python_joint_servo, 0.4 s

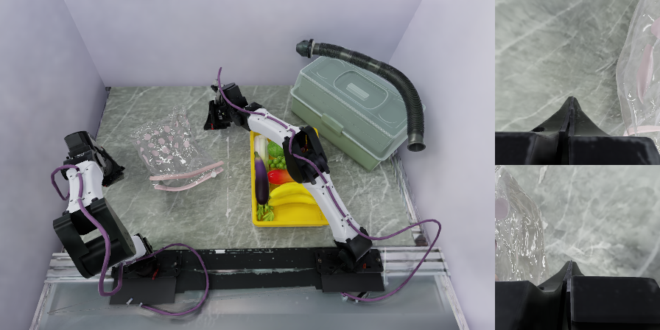R joints 37 149 128 -17 -19 26, 487 145 57, 41 71 -58, 47 -71 -53, 0. L joints 29 73 47 -35 8 -17, 263 406 95, 50 11 -86, 61 -75 26, 0. Camera -206 22 942, 51 -2 -86, -2 -100 1
right.servo_j([0.644, 2.606, 2.230, -0.290, -0.330, 0.460])
right.gripper.move(0.000)
left.servo_j([0.498, 1.268, 0.824, -0.604, 0.140, -0.298])
left.gripper.move(0.000)

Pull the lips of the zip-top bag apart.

right.servo_j([0.645, 2.603, 2.225, -0.296, -0.327, 0.458])
left.servo_j([0.510, 1.298, 0.796, -0.524, 0.153, -0.302])
